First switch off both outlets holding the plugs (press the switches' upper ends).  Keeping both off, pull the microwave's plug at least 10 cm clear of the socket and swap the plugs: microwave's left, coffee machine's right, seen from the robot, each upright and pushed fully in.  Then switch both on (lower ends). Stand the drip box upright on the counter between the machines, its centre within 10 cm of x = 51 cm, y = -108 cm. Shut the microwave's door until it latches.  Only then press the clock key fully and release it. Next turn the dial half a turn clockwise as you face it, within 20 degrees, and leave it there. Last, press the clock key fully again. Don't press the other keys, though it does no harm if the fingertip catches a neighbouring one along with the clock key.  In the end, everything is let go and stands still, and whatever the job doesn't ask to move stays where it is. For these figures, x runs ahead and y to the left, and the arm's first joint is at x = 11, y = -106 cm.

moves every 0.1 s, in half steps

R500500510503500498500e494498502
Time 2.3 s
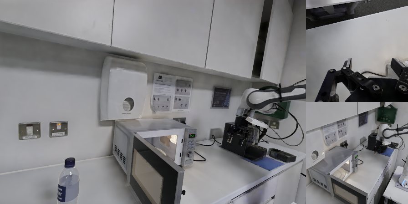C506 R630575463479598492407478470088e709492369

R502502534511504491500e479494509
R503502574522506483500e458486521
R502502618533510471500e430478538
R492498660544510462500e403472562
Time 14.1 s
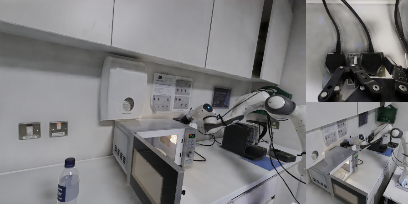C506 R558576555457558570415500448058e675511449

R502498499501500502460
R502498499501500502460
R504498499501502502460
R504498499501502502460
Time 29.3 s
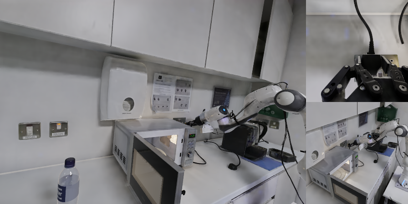C506 R581574550455555570415499447047e681500436

R568500354496502495490
R569502356496504495490
R543504387
R515506416
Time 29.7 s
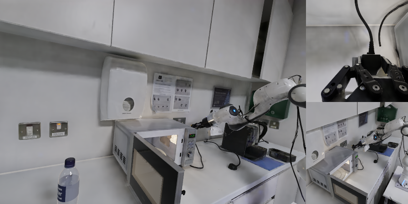C506 R588573533456556570415499447047e682492422

R491510441
R479514458
R456516496
R434516527
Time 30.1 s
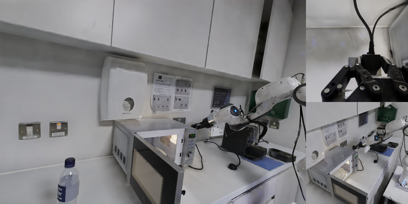C506 R586572528457556570414499448047e682491418

R416520552
R398524568
R393528578498496497490
R392530583498494497490
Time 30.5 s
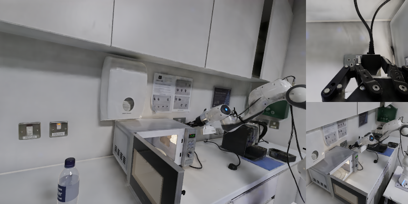C506 R575572536458556572413500450047e680495426

R404528579496494498490
R418524573496494498490
R431520568496496498490
R440516563
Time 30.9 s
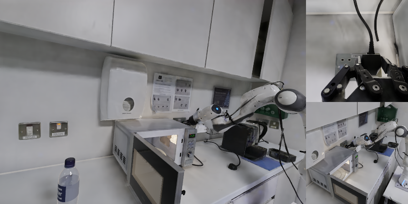C506 R566574545458556571414500449047e677501437

R454514545
R464514529
R473514514
R478514507
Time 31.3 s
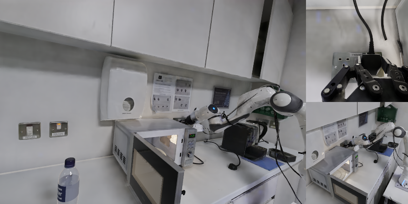C506 R563574550457556571414499449047e675505442

R482512504
R484512502
R487512503
R491510502
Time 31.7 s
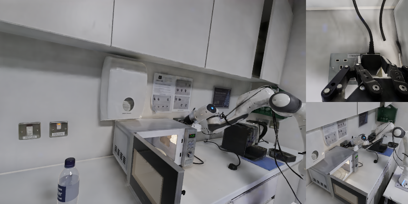C506 R561575550457557570414499449047e675506443

R498506504
R501502504
R504498502
R504496499
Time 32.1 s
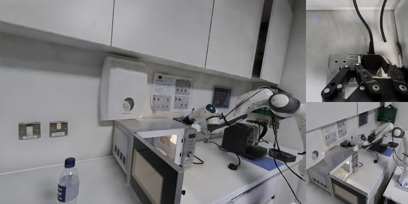C506 R561576550457557570415500448047e675507444

R503498498
R503498498
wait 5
R498500501
R497500505
R493500511
R490500516
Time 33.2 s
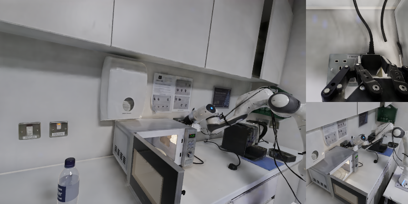C506 R561575550457557570415500448047e675507444

R488500520
R485502522
R482504525
R479506525
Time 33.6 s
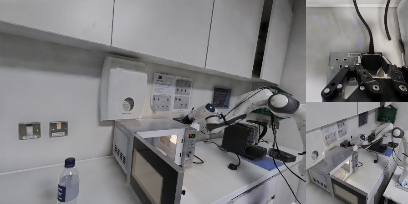C506 R561575552458557570415500448047e675508445

R481506521
R484502518
R488498517
R490496516
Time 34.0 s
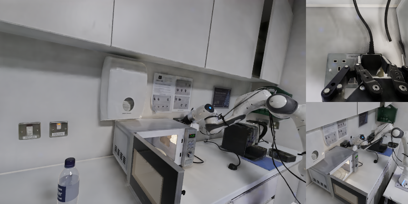C506 R559576553457558569415500447047e674509447

R491496515
R491496515
R492498512
R493498511
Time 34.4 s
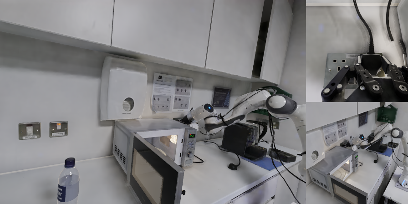C506 R559576554457558569415500448047e674510447

R496496508
R497496505
R497496505
R497496505
R497496505
R497496505
R497496505
R497496505
R497496505
R497496505
R497496505
R494496512
R489496519
R486496524
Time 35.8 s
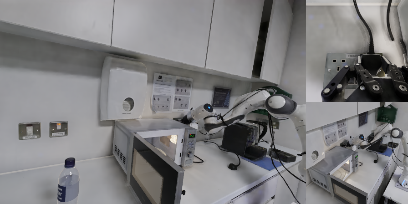C506 R559576554458558569415500448047e674510448

R481496531
R482496529
R482496529
R486496524
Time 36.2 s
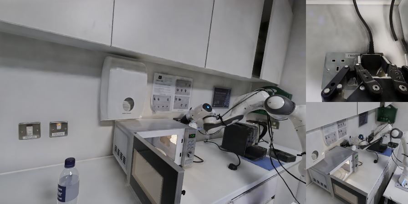C506 R558576555458558569415501448047e673511448

R500500500500500500490
hold
hold
hold
R500500500500500500518
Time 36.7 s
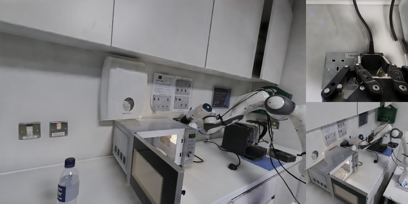C506 R558576555458558569415501448047e673511448

R500500500500500500517
R500500500500500500518
R500502497500500500512
R499512493
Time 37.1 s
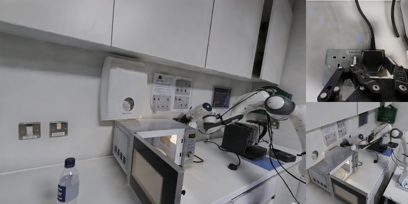C506 R558574556458558570414500448065e673511448

R500514490
R501512492
R501508492
R502504493
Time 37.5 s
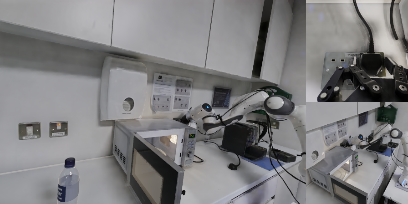C506 R557576556458558570414500448065e673511449

R503502495
R505500496
R505498496
R520494474
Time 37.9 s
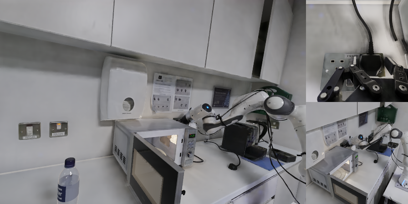C506 R557577555458559569415500448065e673511448

R534490453
R552488430498498497500
R568484415495496494500
R581490415486490486500
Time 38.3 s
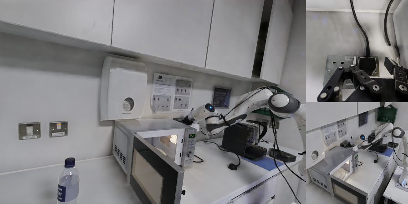C506 R561577548458561567416502446065e676506444

R581498422481488482500
R587508426474482474500
R574512436477480475500
R585520430472476468500
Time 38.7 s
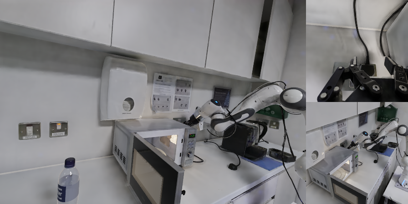C506 R571578538460573555421503439065e683500437

R569518442477480475500
R585520430470474465500
R597524420465468459500
R611524409457462452500
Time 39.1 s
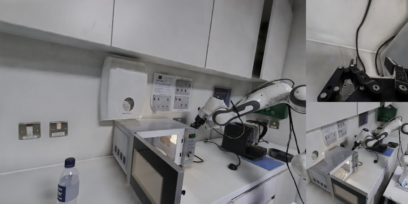C506 R583583527470588536431505428065e691497433

R616522408459458451500
R614522409462456449500
R607522412467452449500
R600520417473450450500
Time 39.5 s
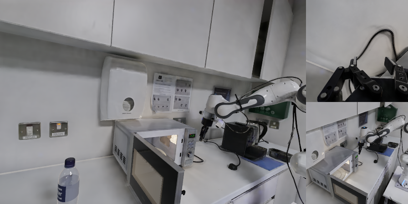C506 R601590512493599512451506413065e695495430

R594516422479446451500
R594516428486444450500
R597520436493440449500
R604524441500438446500
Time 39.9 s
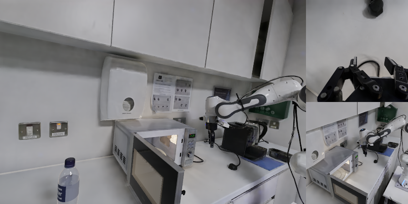C506 R615594498516599501480504402065e695494428

R606526444503436446500
R606528444505434445500
R604530445504434443500
R601532447502434445500
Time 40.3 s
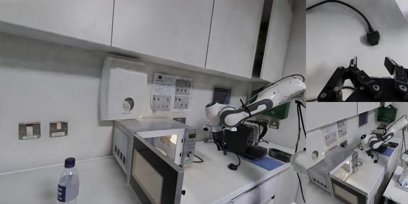C506 R631600487542590510515504401065e695492422

R578544463502446458500
R555554476502460470500
R530538496503476485500
R509518511503486495500
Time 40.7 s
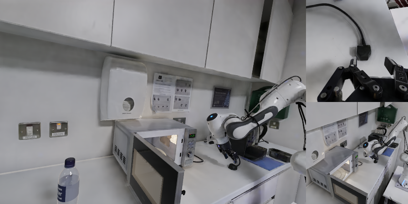C506 R641608479555582517534498406065e695491420

R492502522504492502500
R484496525507494505500
R484494525505494506500
R484494525505496506500
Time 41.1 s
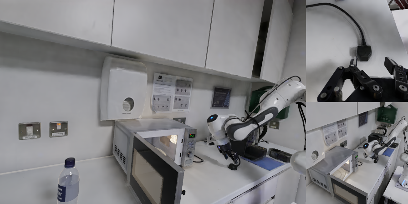C506 R641608480555581519536498407065e694491420

R488496520504498505500
R492494516
R496494511
R498496507
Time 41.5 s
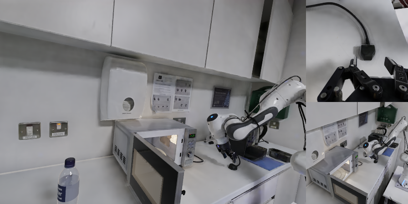C506 R640608482553582521537500407065e694491420

hold
hold
hold
hold
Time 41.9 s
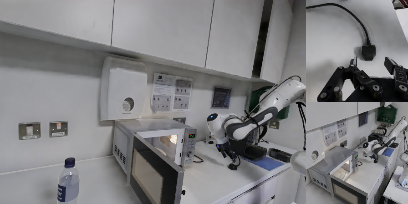C506 R640607483553582521537500407065e694491420

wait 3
R513522500500498500500
R524542501500496500500
R535556503
R540562502
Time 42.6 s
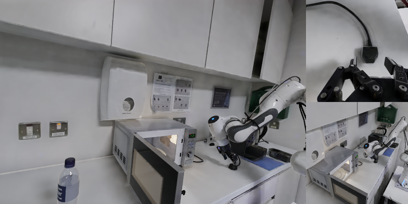C506 R643612484553582521537500407065e693491419

R535558503
R530550502
R522540503e485500497
R517532502
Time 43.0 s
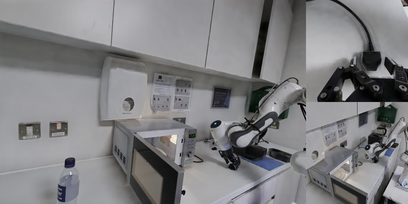C506 R647618485552583521537500407065e692491419

R509522498
R503514495
R501510492
R501508492
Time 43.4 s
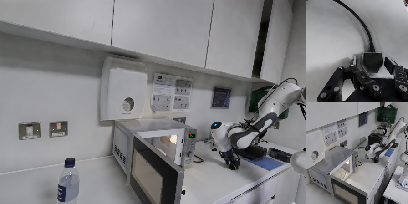C506 R648620486553582521537500407065e690491419

R501508492
R501508492
R499508493
R501506494
R500504497
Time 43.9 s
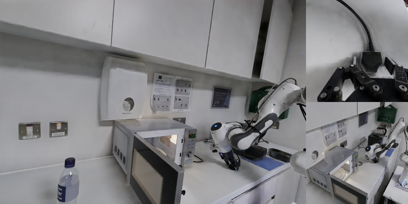C506 R648621485553582522539499408065e690491419

hold
hold
hold
hold
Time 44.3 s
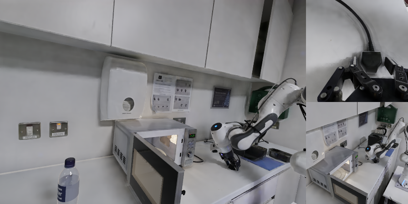C506 R648621485553582522538500408065e690491419

R500500500501500502460
R500500500501498502460
R500500500498498501460
R500500497498500501460
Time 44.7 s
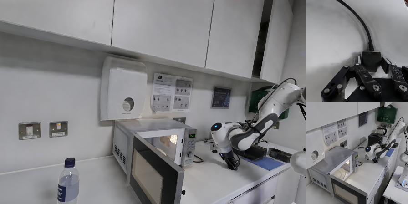C506 R648621485553582523539501408048e690491419

R502500499498500501460
R502502499498500501460
R502502499498500501460
hold
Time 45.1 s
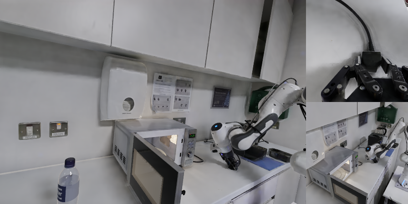C506 R648621485553582523539501408048e690491419

hold
hold
hold
R500490497
R500480497
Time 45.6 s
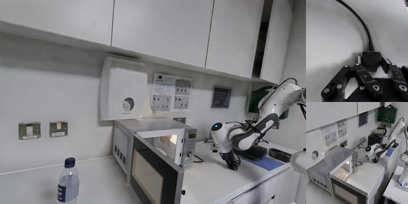C506 R648621485553582523539501408048e691491419

R499460498
R501444502
R491424507497504505490
R480410516496506514490
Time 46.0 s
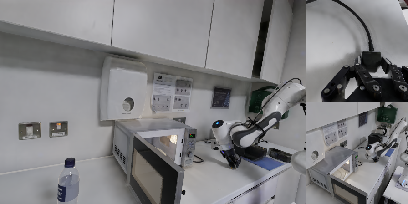C506 R648615484552582523539501408048e698491420

R453408537492514535490
R430412553488520553490
R413420564484526566490
R399428565479528576490
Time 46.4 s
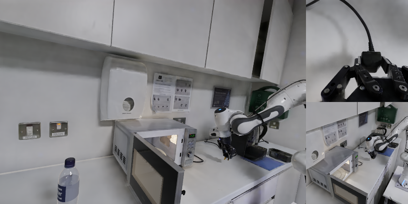C506 R638604493532593518529508405048e711495424

R388436568478528581490
R384440569476526583490
R383442568478526581490
R380444568480526580490
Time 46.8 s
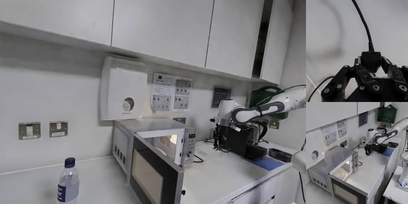C506 R623595505493599510510510401048e722501431

R381446569484532576490e549568574
R382448571488536571490e535564569
R388454574494544566490
R393458578497550561490
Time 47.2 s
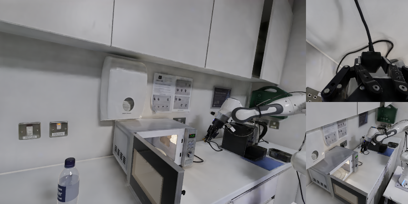C506 R608587517459590514487509401048e728509438

R405462583504558553490
R413466590508564545490
R422470595513570536490
R430472599518574529490
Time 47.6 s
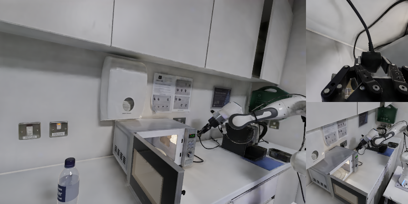C506 R597582528442576528459502409048e724509442

R439478594519572518490
R454462580520558509490
R464454570521548504490
R474436564521542504490
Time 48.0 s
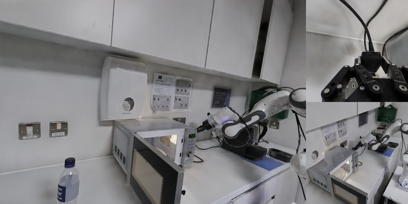C506 R589585538444569547435498424048e700501440

R482430555519536505490
R483436549516532508490
R482438545515528509490
R480442539513524507490
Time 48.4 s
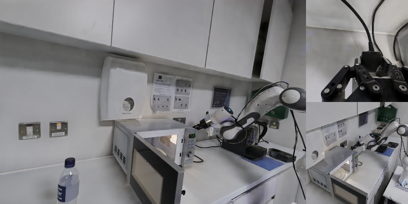C506 R587582545452564560422501437047e683498434

R474450541512524508490
R468446546512526511490
R460448555512520511490
R450452565512514508490
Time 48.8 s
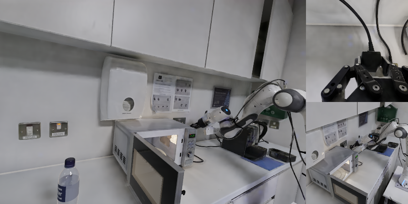C506 R585579549456560567416499446047e674499432

R443462573509506505490
R445474579507504502490e485538555
R458478566506504501490
R469476551506504501490
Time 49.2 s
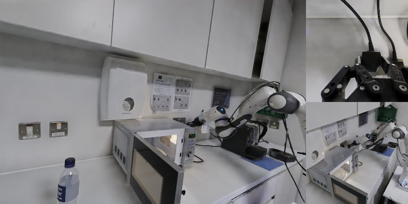C506 R580578556456559568415498447047e671502436

R477472536506502501490
R482470525506502498490
R483468521506502498490
R485470520506502498490
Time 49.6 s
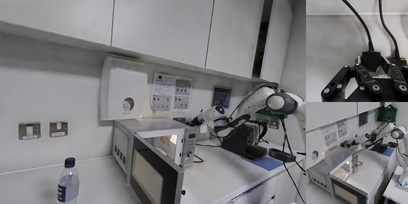C506 R579577558456558569415498447047e671503438

R487476516
R490486510
R494496505
R496502501
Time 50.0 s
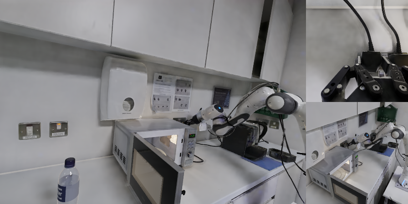C506 R578575560457557570415500447047e671504438

R499504498
R500502497
hold
hold
